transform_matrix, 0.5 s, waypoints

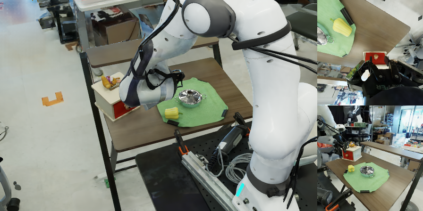R 526 259 114, 37 15 -92, -38 92 -1, 51. Camera -466 493 1044, 69 -23 -68, -32 -95 0
matrix: -0.845 -0.385 0.372 0.526 -0.354 0.923 0.149 0.259 -0.401 -0.006 -0.916 0.114; gripper: 0.051

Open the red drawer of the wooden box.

matrix: -0.845 -0.370 0.386 0.565 -0.335 0.929 0.158 0.276 -0.417 0.004 -0.909 0.055
